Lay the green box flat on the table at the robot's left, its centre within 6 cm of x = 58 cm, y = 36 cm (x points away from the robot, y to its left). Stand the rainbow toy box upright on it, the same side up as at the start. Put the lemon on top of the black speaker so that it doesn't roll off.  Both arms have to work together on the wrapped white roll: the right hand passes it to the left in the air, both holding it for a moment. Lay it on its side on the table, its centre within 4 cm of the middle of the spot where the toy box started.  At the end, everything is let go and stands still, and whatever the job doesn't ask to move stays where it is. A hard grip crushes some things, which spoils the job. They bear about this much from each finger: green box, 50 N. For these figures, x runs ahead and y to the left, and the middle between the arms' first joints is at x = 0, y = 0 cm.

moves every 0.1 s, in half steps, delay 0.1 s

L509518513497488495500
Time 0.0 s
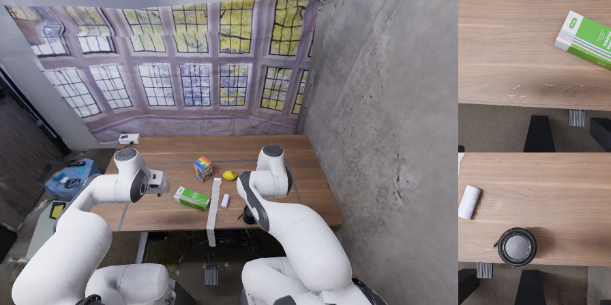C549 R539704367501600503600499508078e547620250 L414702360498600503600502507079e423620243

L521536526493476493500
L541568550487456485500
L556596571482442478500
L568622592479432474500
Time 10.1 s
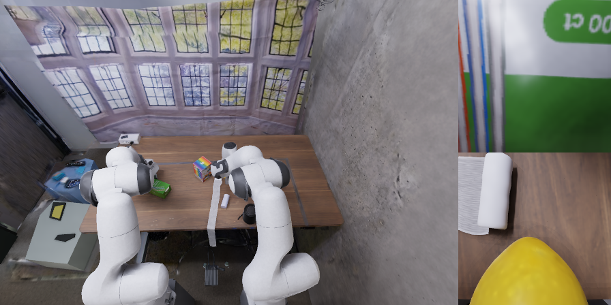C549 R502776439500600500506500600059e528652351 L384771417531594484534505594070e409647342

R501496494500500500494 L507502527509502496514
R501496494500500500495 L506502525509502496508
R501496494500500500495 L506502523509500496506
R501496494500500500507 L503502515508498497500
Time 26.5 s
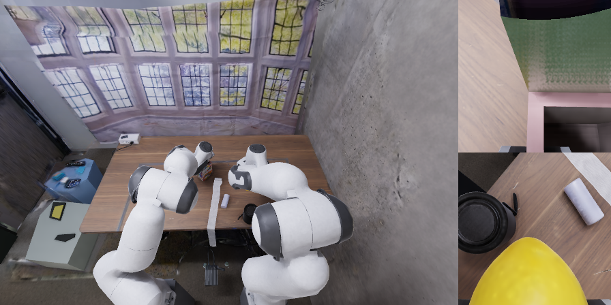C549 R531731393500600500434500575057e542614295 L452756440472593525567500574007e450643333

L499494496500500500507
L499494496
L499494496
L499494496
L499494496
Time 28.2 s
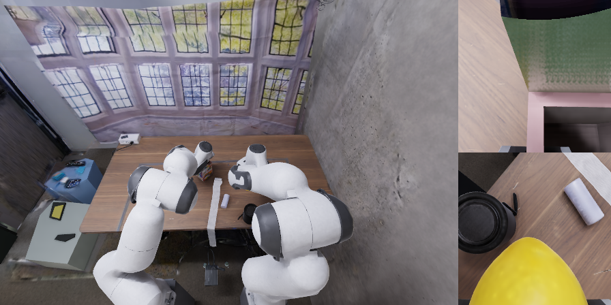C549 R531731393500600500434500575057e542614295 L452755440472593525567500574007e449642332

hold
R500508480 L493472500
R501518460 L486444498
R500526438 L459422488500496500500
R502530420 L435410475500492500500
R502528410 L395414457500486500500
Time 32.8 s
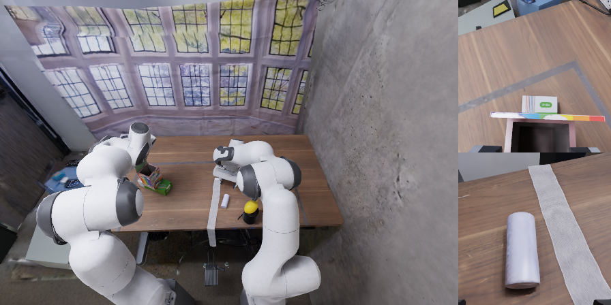C549 R499763411481584450405498531071e535644346 L382710420466592517538497592037e420618305

R517470517500488493500 L385510543491502501500
R518472514500488493500 L420544533491502504500
R518474512500490493500 L461570521493502505500
R513478511501492494500 L522576499495504503500
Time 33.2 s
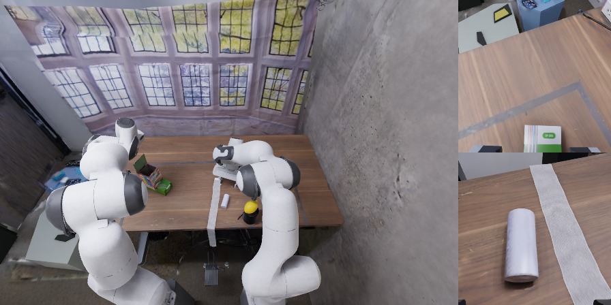C549 R500762413483584449404499529071e535645348 L367711424466593516538498593037e420621311

R510484507 L564568479496504501500
R507490503 L584554462
R505496497 L590542450
R504498495 L572538449
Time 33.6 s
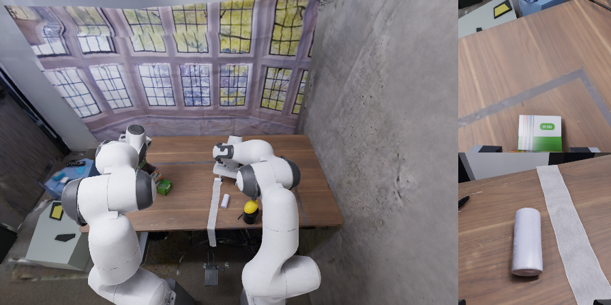C549 R501760415486585449403500526071e535645347 L375723425465593514538500593037e423624317

R502498496 L553536450
R502498496 L532530455
R502498496 L518524460
R502498496 L511520467
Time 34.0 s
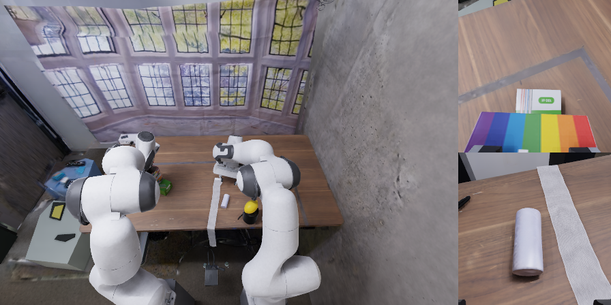C549 R501760415486585449403500526071e535645347 L383730422466593514538500593037e425624317

R502500496 L507518473
R501500494 L508518477
R501502494 L506520478
R499502496 L506524481
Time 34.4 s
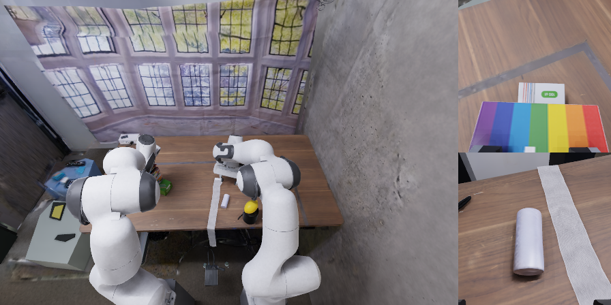C549 R501760415486585449403500526071e535645347 L384733420467593514538499593037e425624317

L504524482
L503518483
L501512484
L500506483
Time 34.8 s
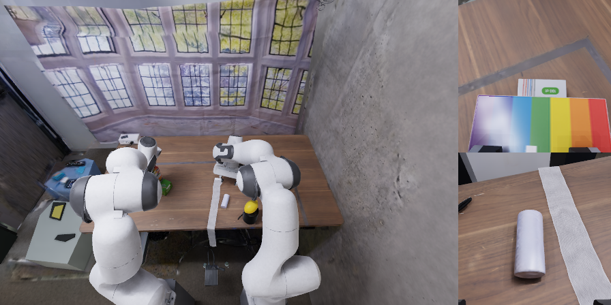C549 R501760414487585448403501526071e535645347 L384735420466593515538499592037e426625318

L500504483
L500504483
L500504483
L500504483
L500504483
L500504483
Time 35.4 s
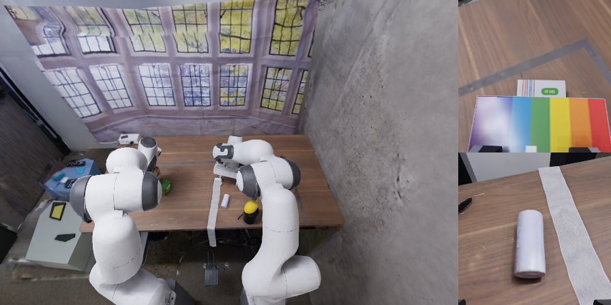C549 R501760414487585449403501526071e535645347 L384735420465593515539499592037e426625318

L500504483
L500504483
L500504483
L500504483
R497514482 L500504483
R496528466498498501500 L500504483
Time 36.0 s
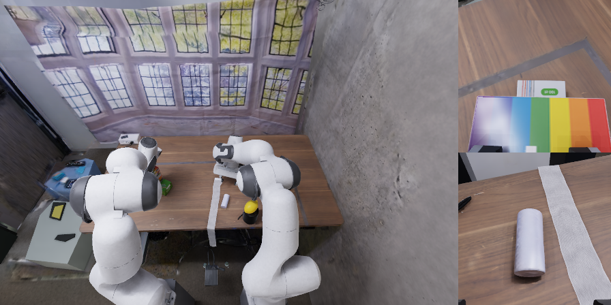C549 R501760414487585449403500526071e535645347 L384735420465592515539499592037e426625318

R491540450 L500504483
R489546439 L500504483
R488546442500496503500 L500504483
R488540445 L500504483
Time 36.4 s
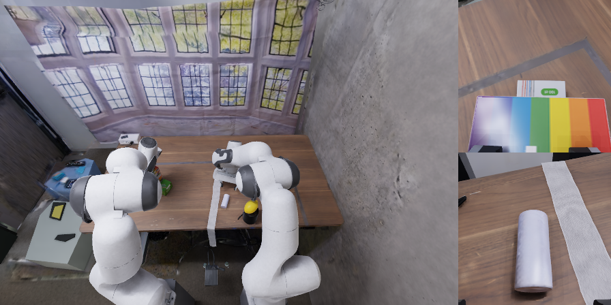C549 R501767408488585448403502525071e534645347 L384735420465592515539499592037e426625318

R489534457 L500504483
R489530464 L500504483
R489528471 L500504483
R489530474 L500504483
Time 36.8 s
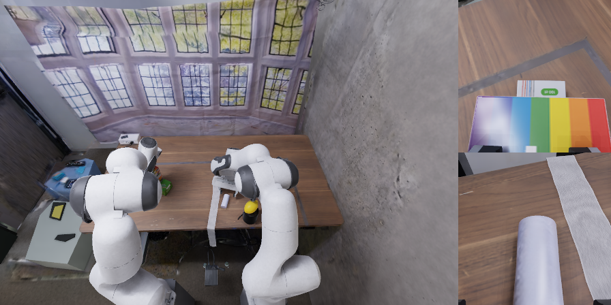C549 R500773401489585448403502525071e533645347 L384735420465592515539499592037e426625318

R489530478 L500504483
R487530482 L500504483
R487524489499498506500 L500504483
R488518497499498506500 L500504483
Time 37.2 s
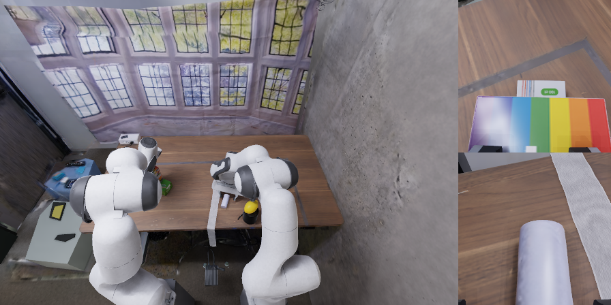C549 R499777397489585449403503525071e533645347 L384735420465592515539499592037e426625318

R488512501499498506500 L500504483
R488510504499498506500 L500504483
R490510503499500506500 L500504483
R491510504499500506500 L500504483
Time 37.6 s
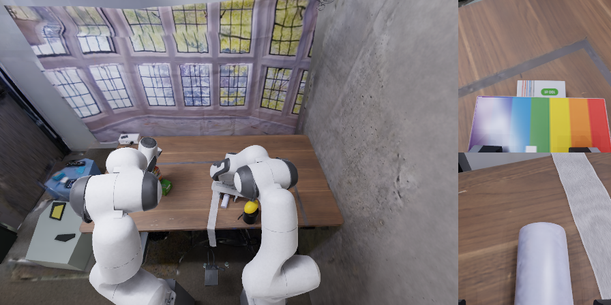C549 R499777397490585449403502524071e533645347 L384735420465592515539499592037e426625318

R492510503499500506495 L500504483
R493508505498502504495 L500504483
R496504505498502504494 L500504483
R497500507498502504494 L500504483
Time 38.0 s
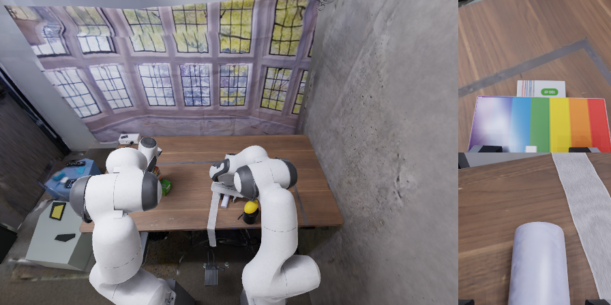C549 R498779396489585449403501523063e533646347 L384735420465592515539499592037e426625318

R499498508500502503494 L500504483
R499498506498502501494 L500504483
R500498503500500500494 L500504483
R497498500499500498494 L500504483
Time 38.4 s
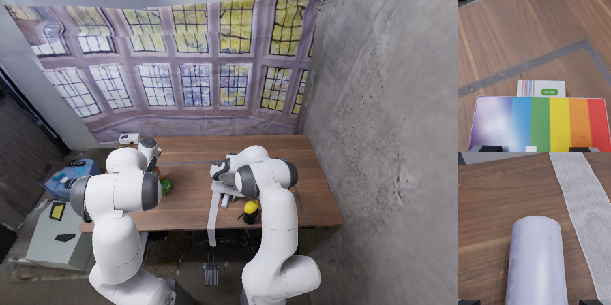C549 R498779397487585449403500524048e533646348 L384735420465592515539499592037e426625318

R499498498499500498494 L500504483
R500498497499500498494 L500504483
R500498497499500498494 L500504483
R500498497499500498494 L500504483
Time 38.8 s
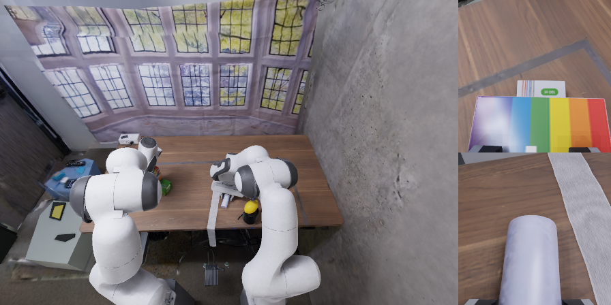C549 R498779397487585449403500524037e533646348 L384735420465592515539499592037e426625318

R500498497499500498494 L500504483
R502500499499500498494 L500504483
R500500500499500498495 L500504483
R500500500500500500495 L500504483
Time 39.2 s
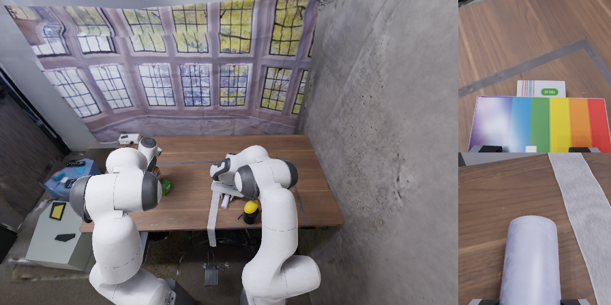C549 R498779397487585448403500524031e533646348 L384735420465592515539499592037e426625318

R501500502500500500507 L500504483
L500504483
L500504483
L500504483
L500504483
L500504483
L500504483
L500504483
L500504483
L500504483
L500504483
L500504483
L500504483
R500474503 L501496487
R496448505 L500488493
R488428514502516499500 L500478497
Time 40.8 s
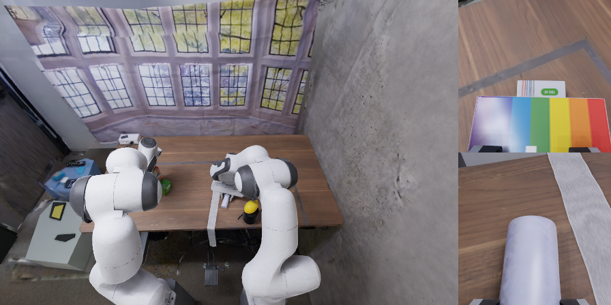C549 R498778397487584448403500524031e534646348 L384735420465592516539499592037e426625318

R482412520502534499500 L502468499
R475410523502556499500 L510450497
R473416524502572499500 L520430498497498495500
R470426527500582500500 L554430500492494481500
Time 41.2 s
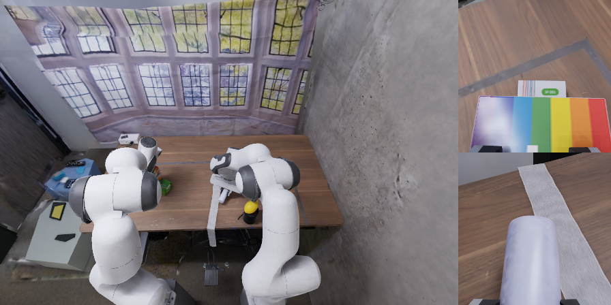C549 R494769402478584451409500541031e534643345 L385734420465593515539500592037e426624317

R468436528502586499500 L586438503488490469500
R467442526503588498500 L611456507484488457500
R467444523503588498500 L619472511483490453500
R469442522502588496500 L615482513482490451540
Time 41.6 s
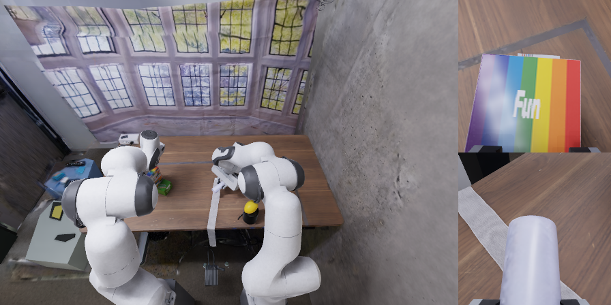C549 R488760410458584464435500576031e536639342 L396729419477597508533500594037e425622314

R472440520502588496500 L611484514484490450540
R474440521501588494500 L610486517486490449528
R474440519503588493500 L611488521487490450506
R478446514503580493500 L613492524487490450500
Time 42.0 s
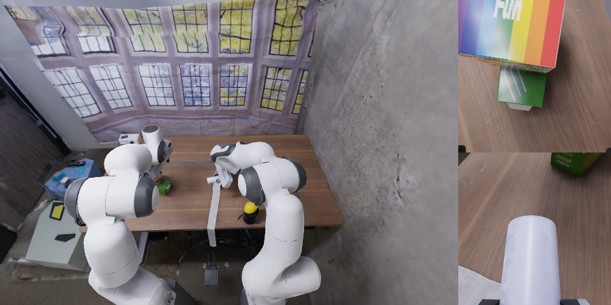C549 R482753418447583486476501597031e535635338 L413729419501600500525500597078e426623314

R480452507503570493500 L615494526488492449500
R493466493501546494500 L617496529490492448500
R504478485502526496500 L617494529492492447500
R510486480502514496500 L614492529492492447500
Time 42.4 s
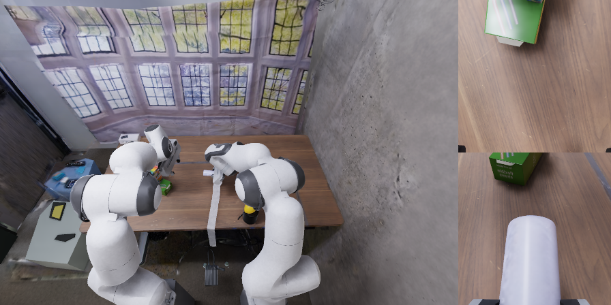C549 R477747423446584502507502600031e533632335 L430730420524597495517501598078e427624317

R515490480504508495500 L614490529494492447500
R515490480504506495500 L594486528497496455500
R514490478504506495500 L576484527499498464500
R511490477502504496500 L549480524501502474500
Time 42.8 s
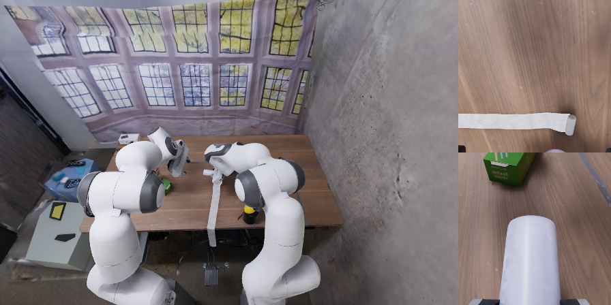C549 R478747423446584504510501599031e533632334 L444732421544590493511502599078e428626320

R506492481 L532478521503504480500
R502496486 L522476521504506485500
R500500493 L520476520505506487500
R497504500 L520476520503506488500
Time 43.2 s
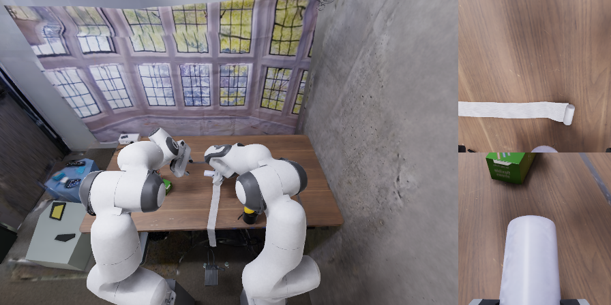C549 R479745420447585506512500599031e533630331 L447732421548588493509502600078e428627321

R498506504 L521478519503506488500
R497504507 L517482517503504490500
R497504507 L509490513503504493500
R497504507 L505498507
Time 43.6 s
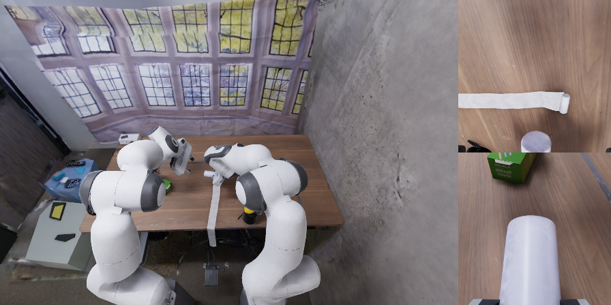C549 R479745419448585506512500599031e533629331 L449729423552585494511500599078e428627322

R497504507
R497504507
R497504507
R497504507
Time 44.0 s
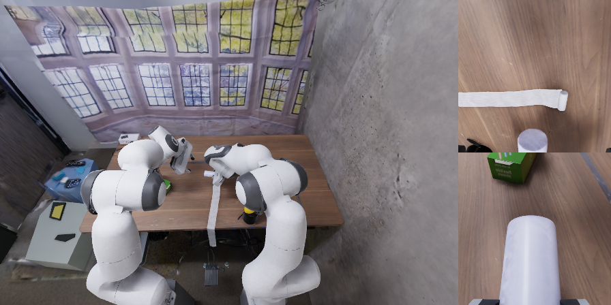C549 R479745419448585506512500599031e533629331 L449729424553585493512500599078e428628323

R497504507
R497504507
R497504507
R496504505
R498502504
hold
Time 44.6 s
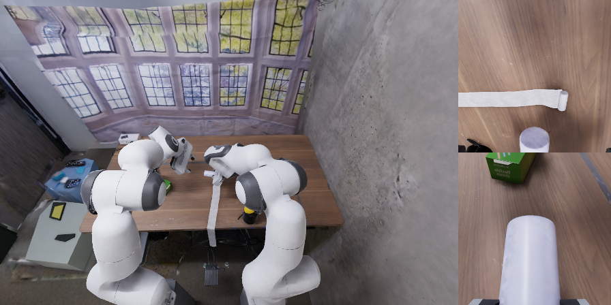C549 R479746420447585506512500599031e533630331 L449729424553585493513500599078e428628323

hold
hold
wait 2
L518512494
L537526493
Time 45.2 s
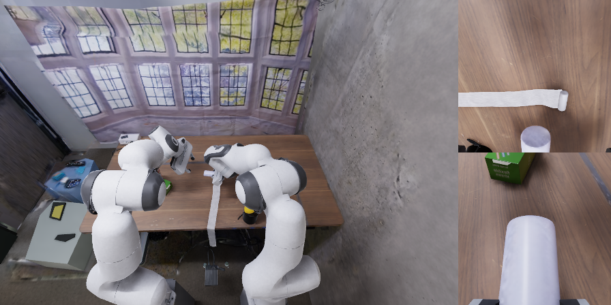C549 R479746420447585506512500599031e533630332 L450729424553585493513500599078e428628323

L553540492
L560554491
L561562493
L560566494
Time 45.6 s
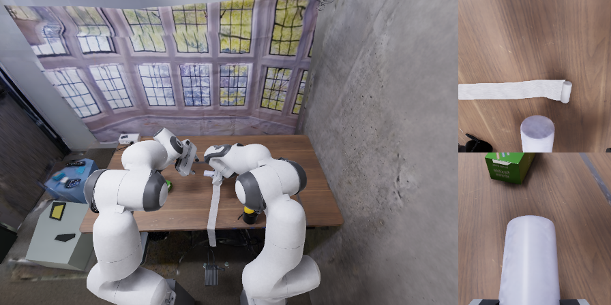C549 R479746420447585506512500599031e533630332 L457732423554584493514500599078e430629323

L551560496501496504500
L544552496501496504500
L535544497501496504500
L532540497501496504500
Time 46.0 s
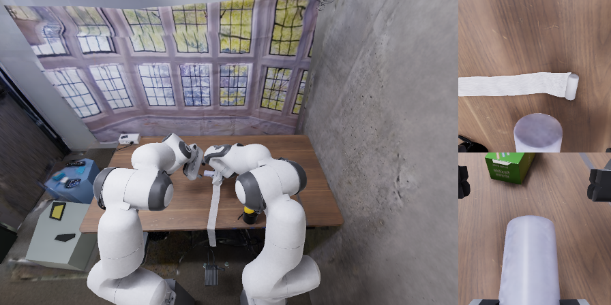C549 R479746420447585506512500599031e533630332 L465739422554584492514500599078e433631326

L529536499501496504500
L529536499501496504500
L520530500502496506500
L511522502502496506500
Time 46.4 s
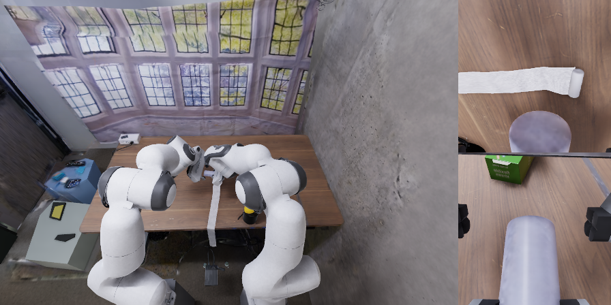C549 R479746420447585506512500599031e533630332 L470743421554584492514501599078e434632327

L505518504501496504500
L502514503501496504500
L502512503501496504500
L502512503501496504500
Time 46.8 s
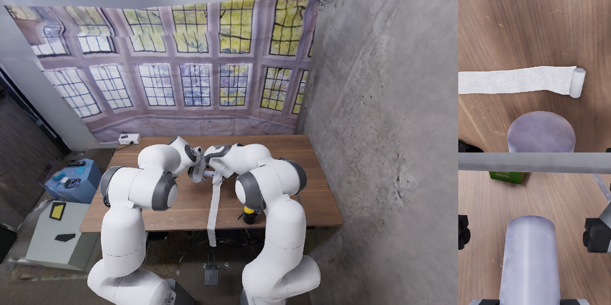C549 R479746420447585506512500599031e533630332 L470744421554584492514500599078e435633327

L502512503501496504495
L501510502501498502495
L500506500501498502494
L500502500500498500494
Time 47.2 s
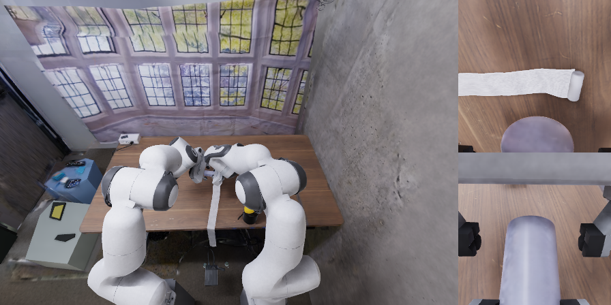C549 R479746420447585506512500599031e533630332 L471745421553585493512500599070e436633328

L497498500500500500495
L497498500500500500494
L497498500500500500495
L497498500500500500494
